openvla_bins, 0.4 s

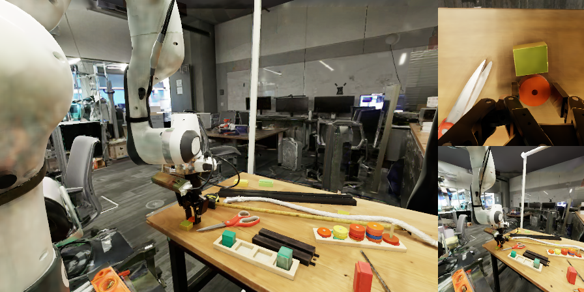R -85 238 715, 5 97 23, -76 -11 64, 35. Camera 395, -3 -98 -21

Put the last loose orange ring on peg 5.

126 95 117 128 133 130 1
